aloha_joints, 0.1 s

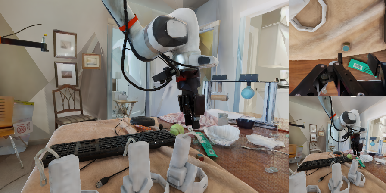R joints 18 25 -29 -114 6 140 18, 613 -129 119, 5 -13 -99, 52 85 -9, 48. Camera 186 -389 246, 65 75 -9, 76 -65 2
[0.313, 0.435, -0.513, -1.991, 0.108, 2.438, 0.310, 0.55]

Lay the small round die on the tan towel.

[0.219, 0.487, -0.457, -1.895, 0.188, 2.358, 0.172, 0.55]
